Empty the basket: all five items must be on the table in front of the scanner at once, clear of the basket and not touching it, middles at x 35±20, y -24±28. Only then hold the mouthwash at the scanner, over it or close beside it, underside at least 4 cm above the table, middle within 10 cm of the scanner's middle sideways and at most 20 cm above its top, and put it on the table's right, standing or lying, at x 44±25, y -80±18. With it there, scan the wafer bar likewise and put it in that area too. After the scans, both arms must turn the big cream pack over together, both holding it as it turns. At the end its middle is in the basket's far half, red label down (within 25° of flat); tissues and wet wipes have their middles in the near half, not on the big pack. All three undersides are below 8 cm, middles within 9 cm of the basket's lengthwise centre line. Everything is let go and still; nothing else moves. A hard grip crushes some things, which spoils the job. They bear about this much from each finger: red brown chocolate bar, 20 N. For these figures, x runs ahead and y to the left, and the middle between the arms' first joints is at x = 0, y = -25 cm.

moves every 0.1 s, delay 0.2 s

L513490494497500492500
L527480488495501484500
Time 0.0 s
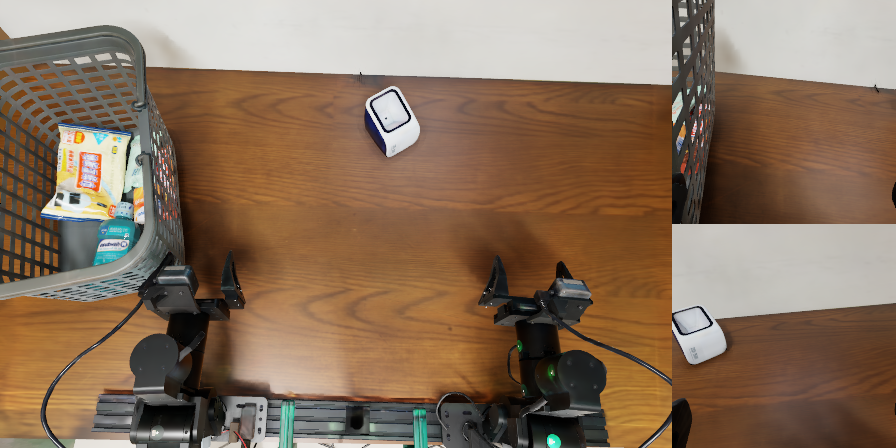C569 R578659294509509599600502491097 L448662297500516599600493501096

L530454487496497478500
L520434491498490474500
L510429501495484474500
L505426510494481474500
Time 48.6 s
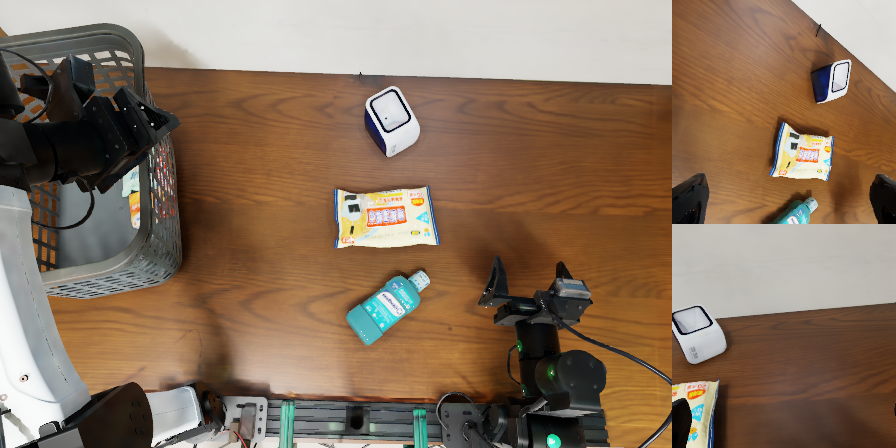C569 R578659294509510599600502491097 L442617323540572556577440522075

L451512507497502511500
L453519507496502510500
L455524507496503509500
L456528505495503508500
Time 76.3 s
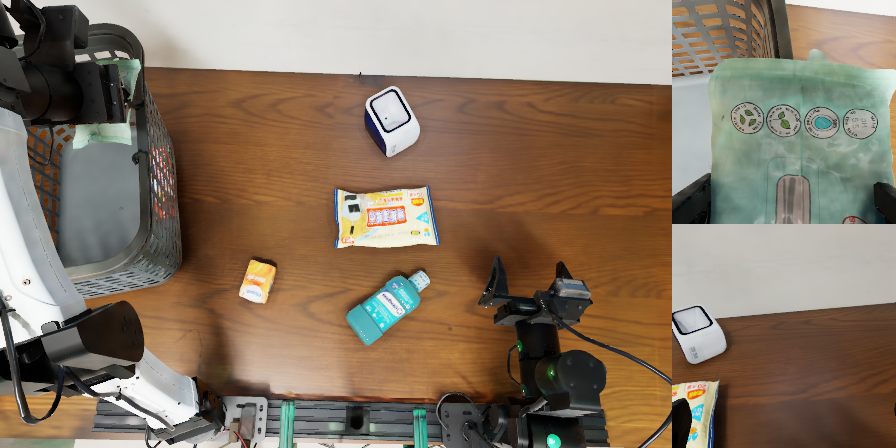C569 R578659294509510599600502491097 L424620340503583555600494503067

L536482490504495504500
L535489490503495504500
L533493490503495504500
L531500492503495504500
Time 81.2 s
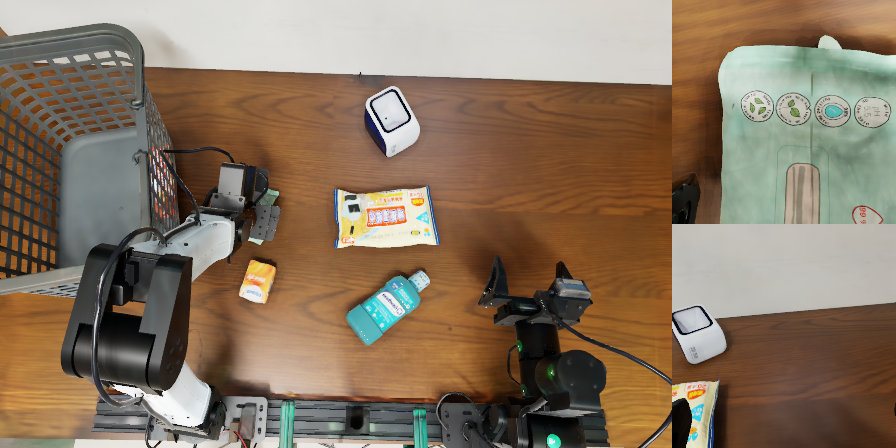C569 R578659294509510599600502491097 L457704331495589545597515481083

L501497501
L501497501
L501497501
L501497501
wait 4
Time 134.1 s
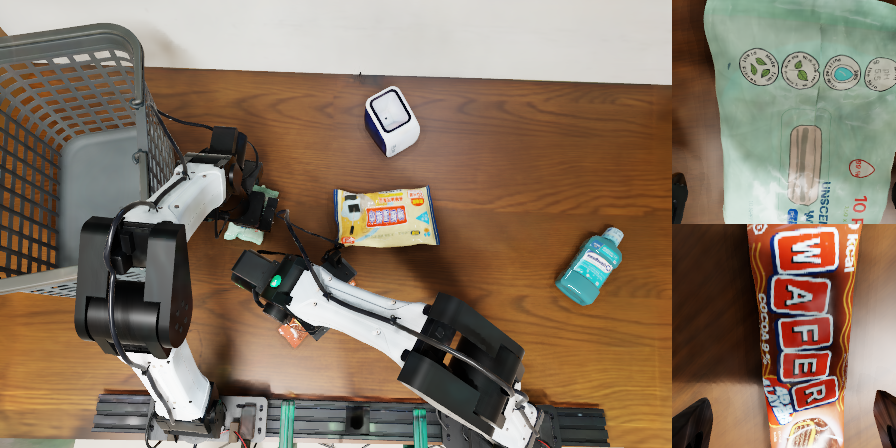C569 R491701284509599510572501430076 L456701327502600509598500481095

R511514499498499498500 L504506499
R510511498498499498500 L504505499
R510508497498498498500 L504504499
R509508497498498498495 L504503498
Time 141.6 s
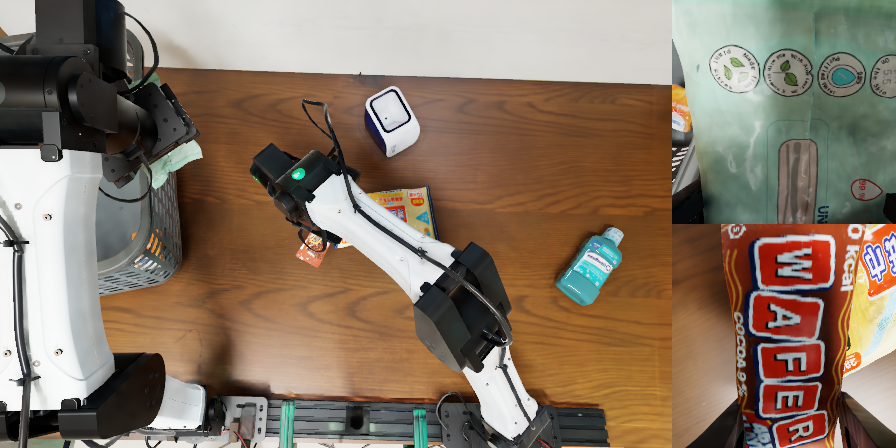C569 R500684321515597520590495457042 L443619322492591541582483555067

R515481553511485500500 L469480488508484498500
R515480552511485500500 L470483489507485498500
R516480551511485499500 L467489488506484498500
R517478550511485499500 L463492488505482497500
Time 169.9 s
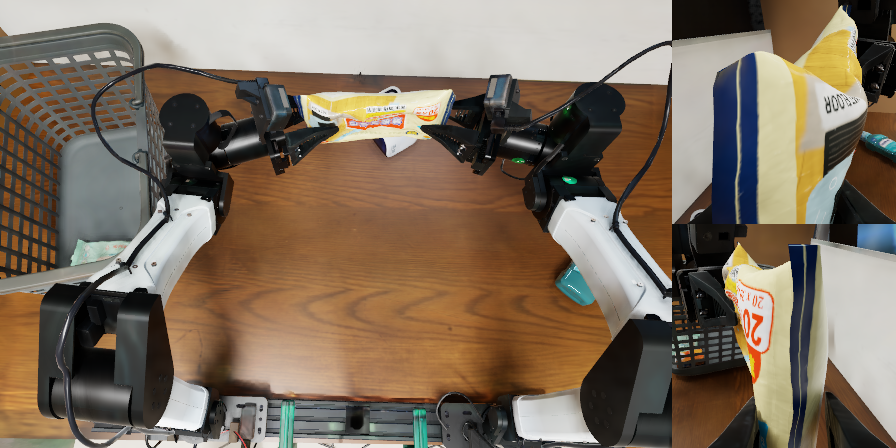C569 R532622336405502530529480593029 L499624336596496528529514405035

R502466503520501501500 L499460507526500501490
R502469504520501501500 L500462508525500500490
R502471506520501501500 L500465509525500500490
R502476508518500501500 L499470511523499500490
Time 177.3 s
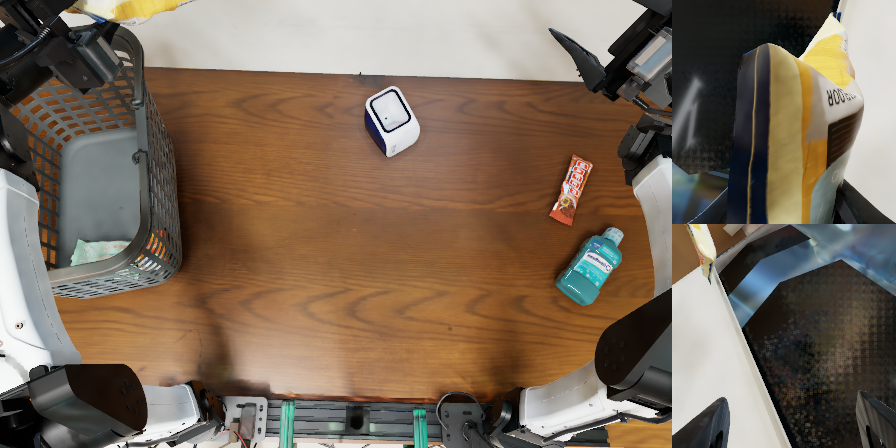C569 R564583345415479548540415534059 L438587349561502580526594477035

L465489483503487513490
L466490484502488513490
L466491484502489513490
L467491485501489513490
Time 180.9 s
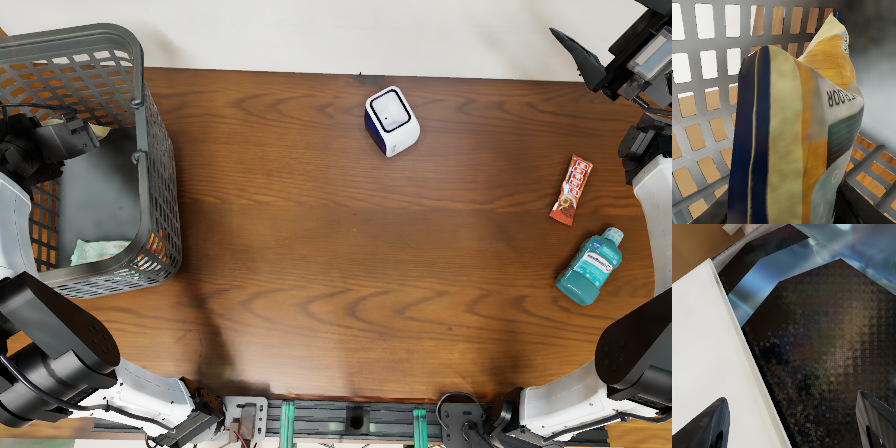C569 R564583345415479548540415534059 L377654345470566568523575438035

L509523510499507495490
L509519509500507496490
L509517509500507496490
L509516509500507496490
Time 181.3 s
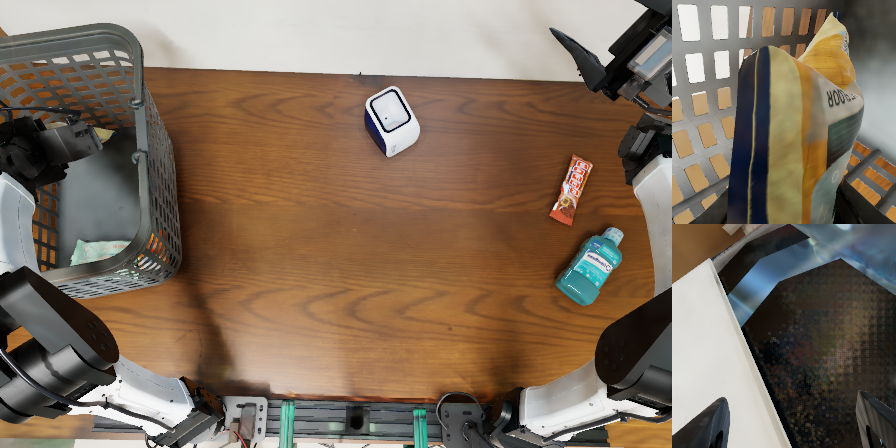C569 R564583345415479548540415534059 L377657346470567568524574437035

L509515509500507496490
L509515509501507496490
L508513508501507497490
L508508506501506497490
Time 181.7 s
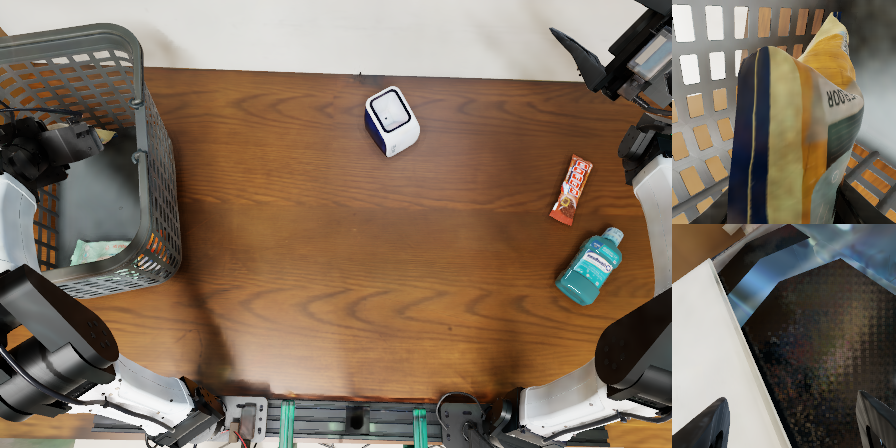C569 R564583345415479548540415534059 L377658346471568568524574437035

L508502504501505497490
L507499503501504498490
L505498502
L503499501
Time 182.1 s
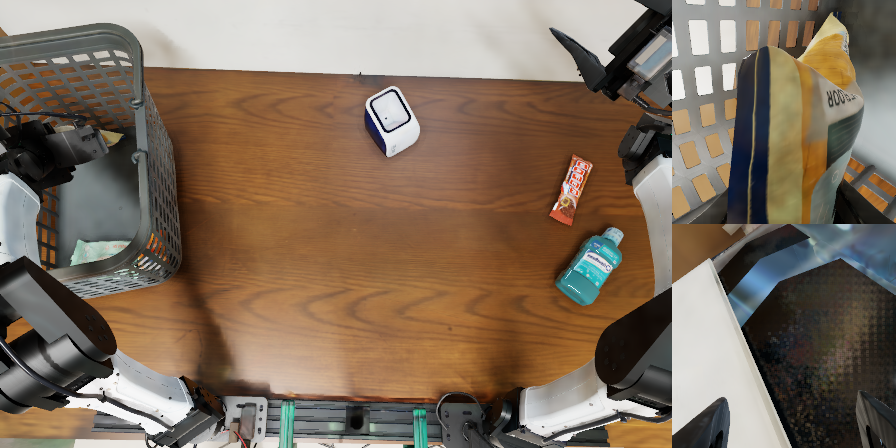C569 R564583345415479548540415534059 L378661347474568569523573436035

L501499501
hold
hold
L499498501
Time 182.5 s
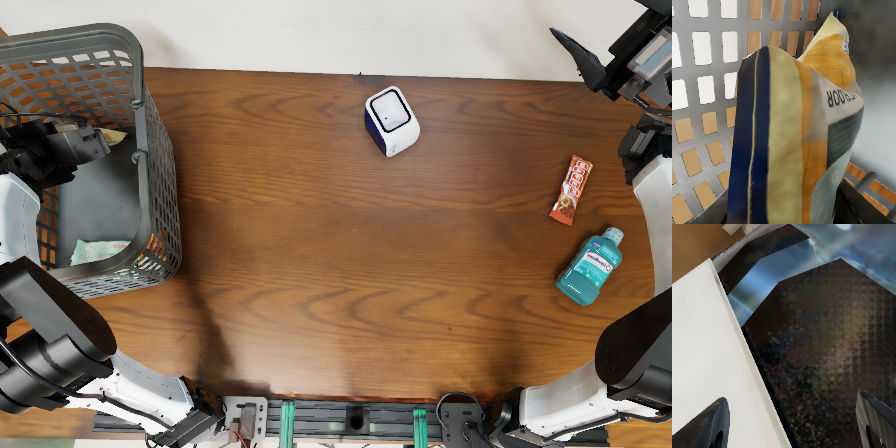C569 R564583345415479548540415534059 L379661347476568569522573436035

L499498501
L501506489497498497528
L502514478493496494528
L502522471491495493537
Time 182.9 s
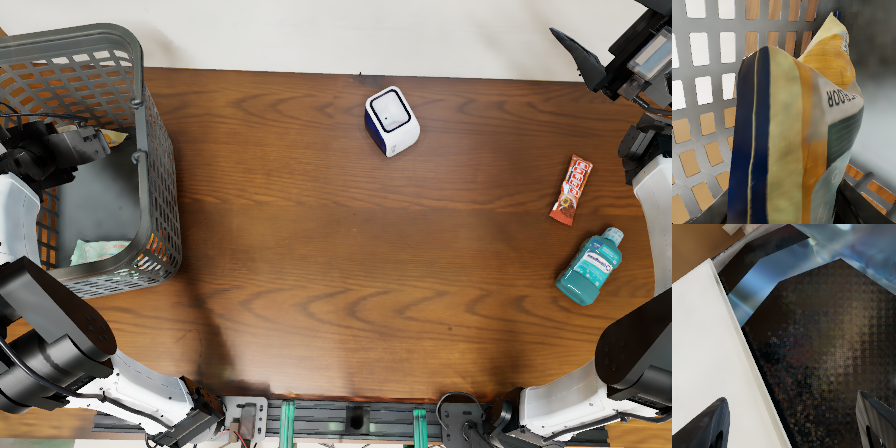C569 R564583345415479548540415534059 L379661347477568569523573435035

L502529467491494493515
L499535467491493493518
L498534469491493493512
L497523477494494496506
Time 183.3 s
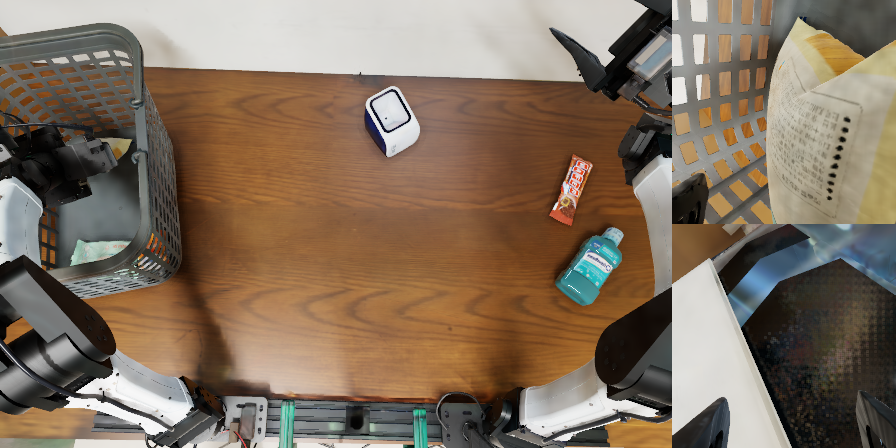C569 R564583345415479548540415534059 L381669342481576562528565429079

L497525480494494496500
L497528481493494496500
L496530482493493496500
L495530483493493496500
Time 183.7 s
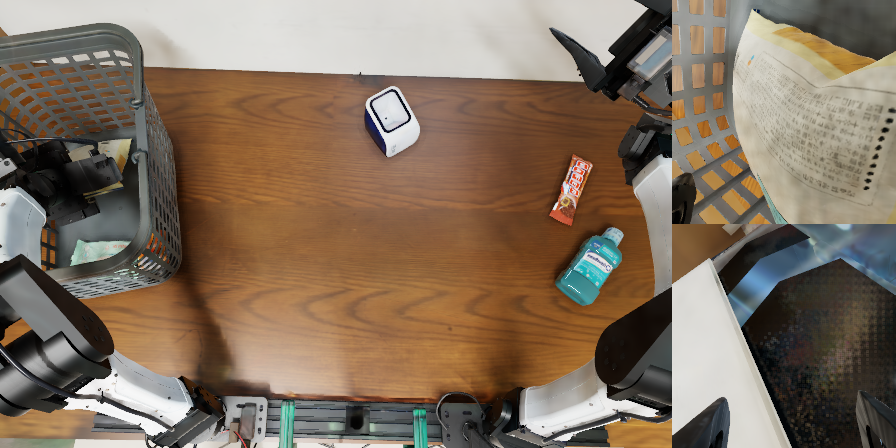C569 R564583345415479548540415534059 L382675337483580558532560427087

L494531483493493496500
L494529484493493496500
L494526485494493497500
L494525485494493497500
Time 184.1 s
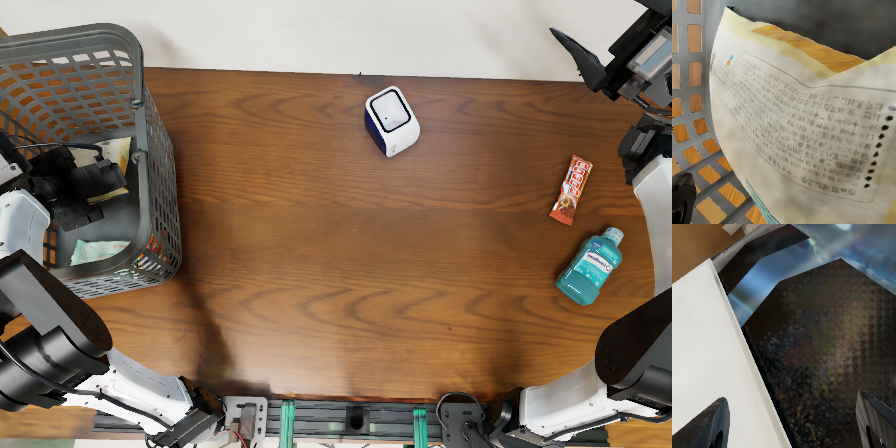C569 R564583345415479548540415534059 L382680336484582555534557425087

L494525485494494497500
L495525485494494497500
L495524485494494497500
L494521486495494498500
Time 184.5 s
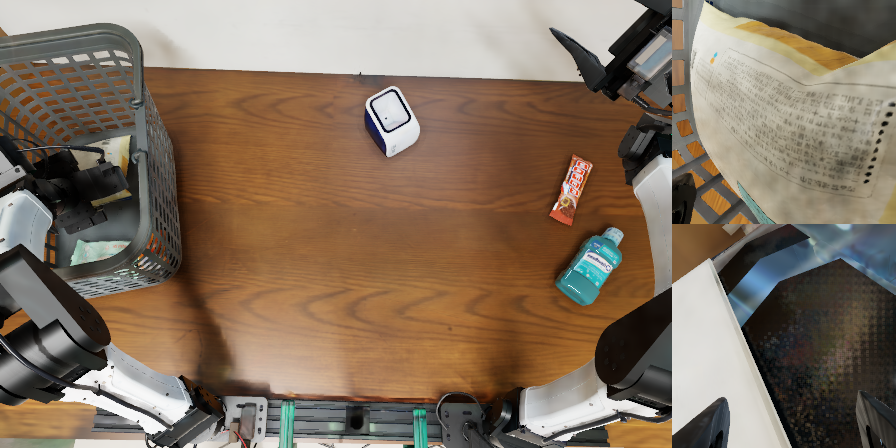C569 R564583345415479548540415534059 L382683336484583554535556425087

L494518486495494498500
L494516486495494498500
L494516486496494498500
L494516486496494498500
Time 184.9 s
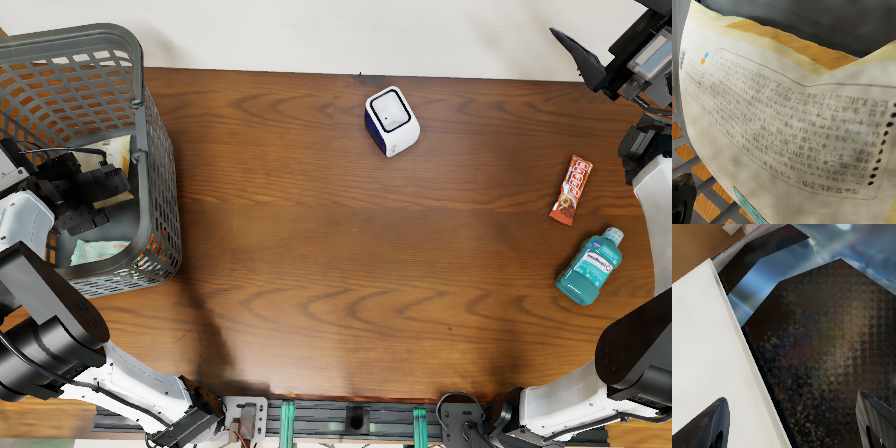C569 R564583345415479548540415534059 L382685335485584553536554424087

L494516486495494498500
L495513489496495499500
L497508493497497500500
L500504496
hold
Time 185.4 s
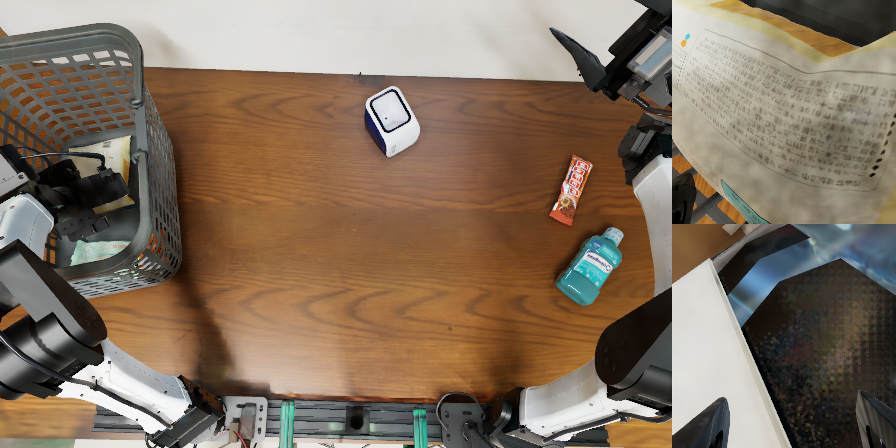C569 R564583345415479548540415534059 L381688333484585549540552424087

hold
hold
hold
L503479492501498499500
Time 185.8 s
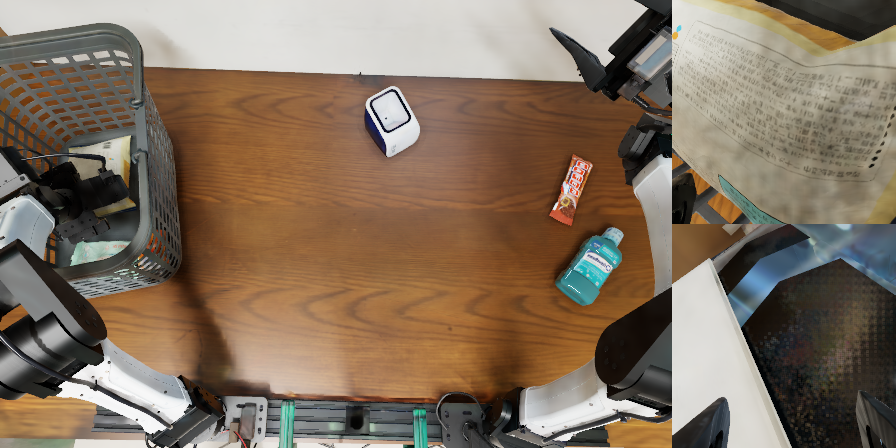C569 R564583345415479548540415534059 L381689332483586548540551424087

L506459484501497498500
L505434486504492496500
L499411497509488498500
L494426508510491500500
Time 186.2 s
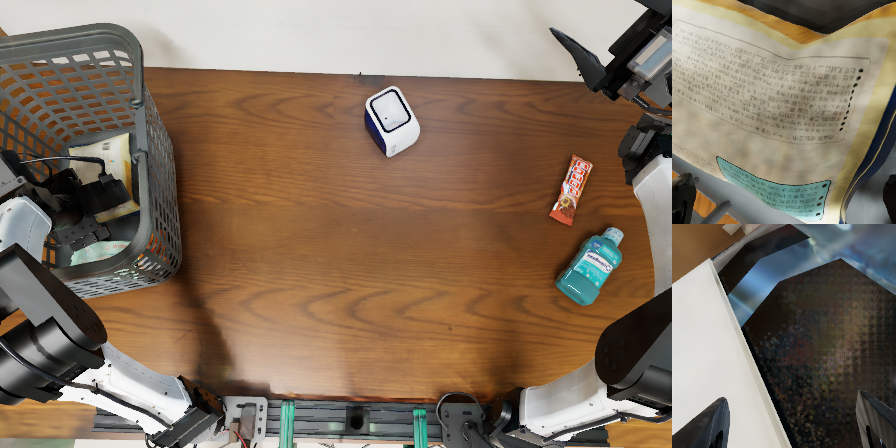C569 R564583345415479548540415534059 L383687326487590543545544422087

L495427509511488498500
L499428505508484493500
L498420506509482493500
L496417509512481494500
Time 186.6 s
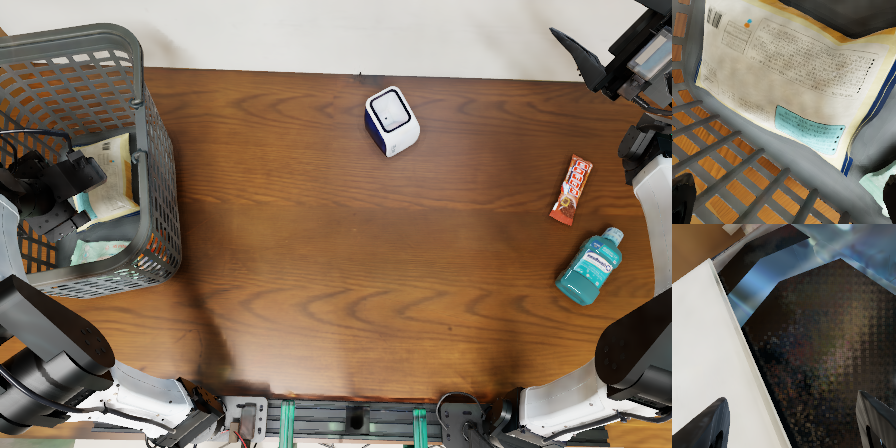C569 R564583345415479548540415534059 L383668325486589543556543430087

L498444507509487496500
L499468505507492498500
L501486503504497498500
L502490502503499499500
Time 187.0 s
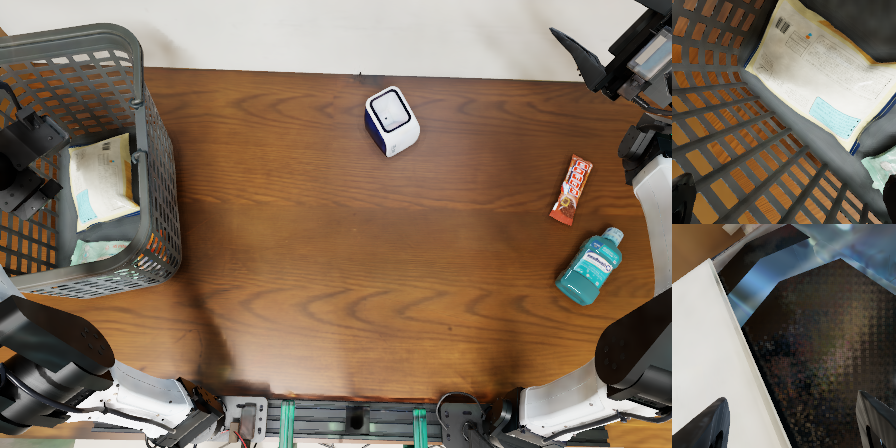C569 R564583345415479548540415534059 L382648327483587546570544443087

L502490502
L502490502
L501490502
L501492502
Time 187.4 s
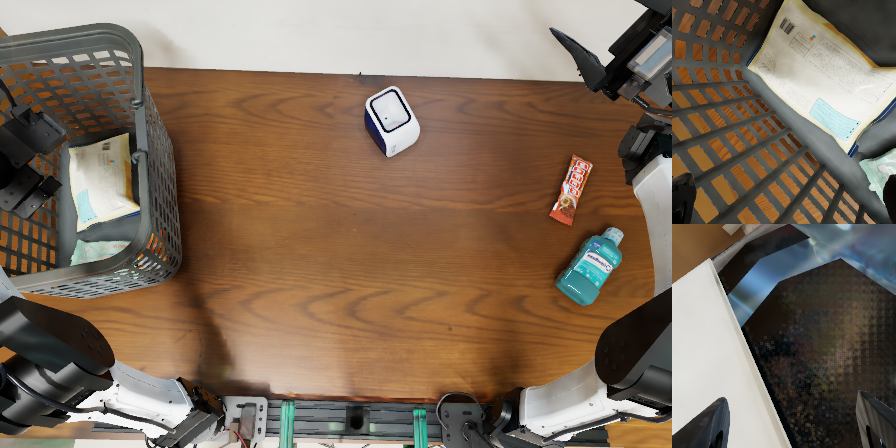C569 R564583345415479548540415534059 L382647327483587547572543445087

L501494501
L501497500
L501497500
L500497499
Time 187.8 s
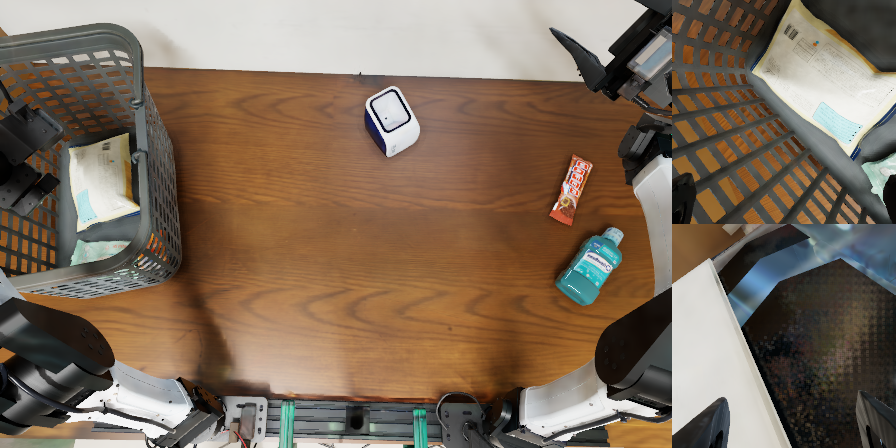C569 R564583345415479548540415534059 L382646327484586548572544446087

L500497499
L500497499
L500497500
L500497500
L500498500
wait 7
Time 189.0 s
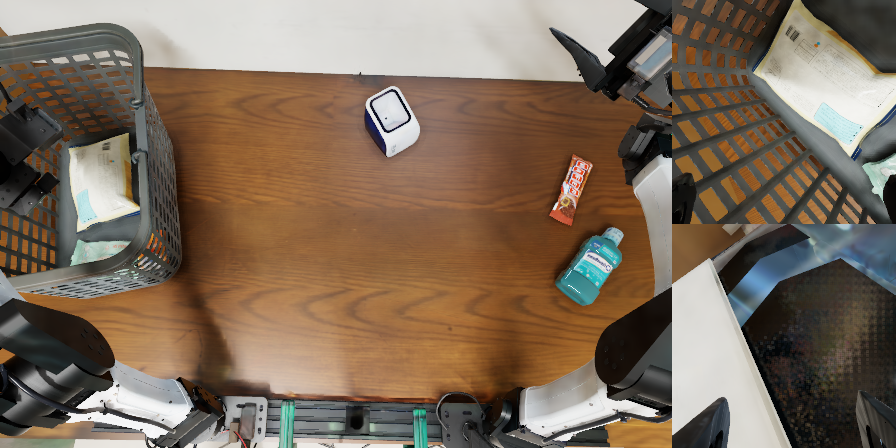C569 R564583345415479548540415534059 L382645327483586549571544446087

hold
hold
hold
hold
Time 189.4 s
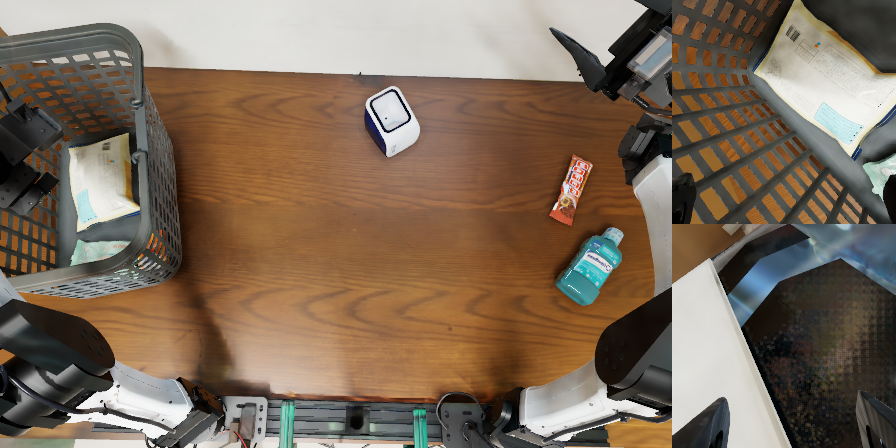C569 R564583345415479548540415534059 L382645327483586549571544446087

hold
hold
hold
hold
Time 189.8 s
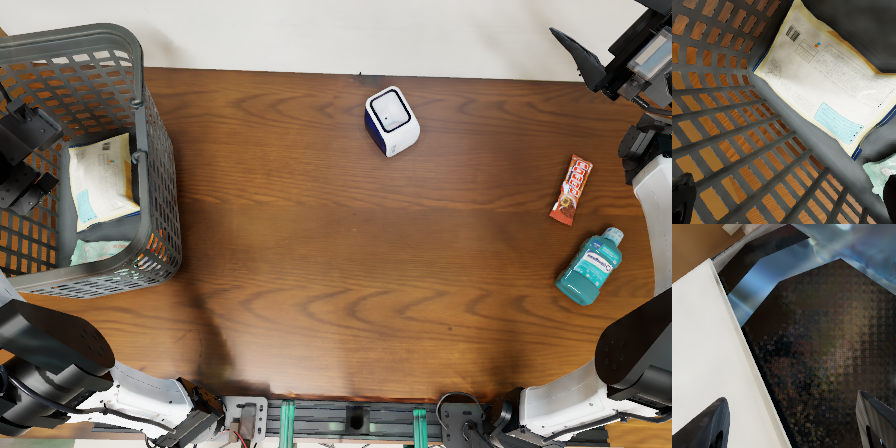C569 R564583345415479548540415534059 L382645327483586549571544446087

done
